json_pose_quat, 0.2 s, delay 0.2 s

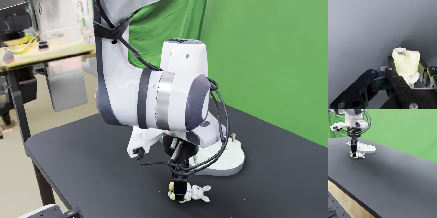R 399 163 28, 0 1 -100, 62 78 1, 36. Camera 69 -237 499, 52 73 -45, 81 -58 0
{"arm": {"position": [0.399, 0.163, 0.028], "rotation": [0.000, -0.330, -0.944, -0.004], "gripper": 0.036}}

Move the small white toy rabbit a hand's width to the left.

{"arm": {"position": [0.396, 0.165, 0.053], "rotation": [0.003, -0.327, -0.945, 0.001], "gripper": 0.000}}
